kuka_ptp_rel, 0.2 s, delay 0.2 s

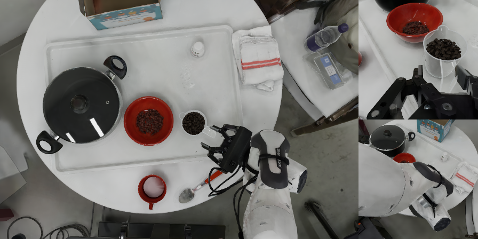R joints -47 47 12 -111 57 127 31, 521 -164 86, 35 73 -59, 90 -44 -2, 56. Camera 456 -77 1485, 8 1 -100, 4 -100 0

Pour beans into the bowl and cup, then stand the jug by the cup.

PTP_REL {A1 0.06, A2 -0.03, A3 -0.06, A4 0.08, A5 -0.25, A6 -0.03, A7 0.20}
GRIP(15.9)
